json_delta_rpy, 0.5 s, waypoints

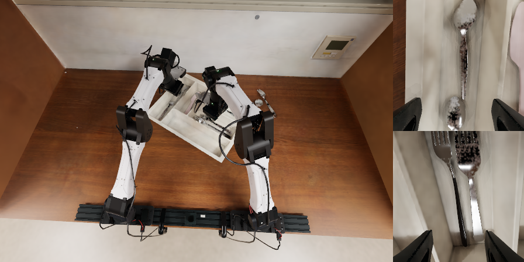R 414 -81 95, -4 -2 -100, 77 -64 -2, 43. L 567 118 80, 29 -14 -95, -47 -88 -2, 59. Camera -29 -22 819, 45 2 -89, 5 -100 0

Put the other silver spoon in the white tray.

{"right": {"position": {"x": 37.8, "y": -61.6, "z": 17.9}, "rotation": {"roll": 2.7, "pitch": -2.2, "yaw": -26.4}, "grip": 0.47}, "left": {"position": {"x": -6.8, "y": 55.3, "z": 31.0}, "rotation": {"roll": 0.8, "pitch": 0.8, "yaw": 7.6}}}
